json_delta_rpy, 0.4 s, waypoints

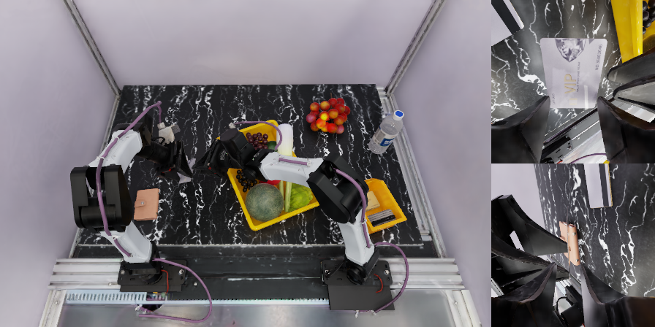R 306 174 119, 35 77 -53, -6 -54 -84, 25. L 289 229 102, 12 -56 -82, -9 -83 55, 53. Camera -172 14 963, 50 1 -86, 0 -100 -1

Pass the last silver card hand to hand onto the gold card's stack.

{"right": {"position": {"x": 3.9, "y": 7.8, "z": -6.5}, "rotation": {"roll": 0.0, "pitch": 0.1, "yaw": 0.3}, "grip": 0.21}, "left": {"position": {"x": 0.0, "y": 0.7, "z": -0.4}, "rotation": {"roll": 0.3, "pitch": 0.0, "yaw": 0.0}, "grip": 0.53}}
